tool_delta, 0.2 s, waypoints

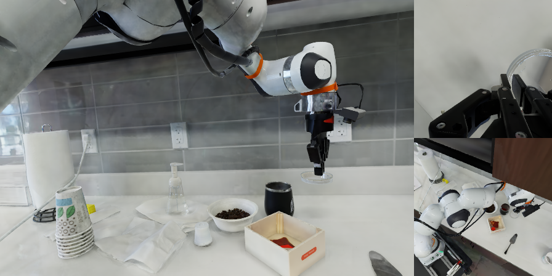R 309 182 611, 0 100 0, -67 0 -74, 8. Camera 346, -1 11 99, 100 7 0

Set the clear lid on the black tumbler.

R463509501499500500492
